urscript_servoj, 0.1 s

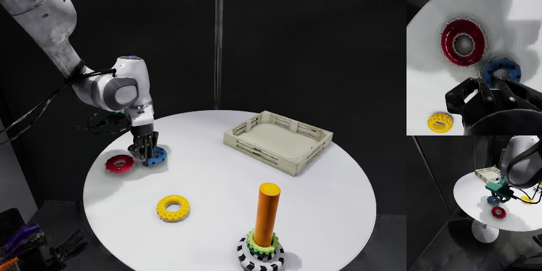R joints 32 39 -12 -113 13 151 83, 570 193 14, 1 -3 -100, 94 34 0, 21. Camera 187 -481 528, 61 63 -48, 72 -69 -1
servoj([0.5565, 0.6847, -0.2064, -1.9741, 0.2211, 2.6352, 1.4427])
rq_move(194)

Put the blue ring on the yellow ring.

servoj([0.5346, 0.5253, -0.2249, -2.1044, 0.2292, 2.6127, 1.3824])
rq_move(255)
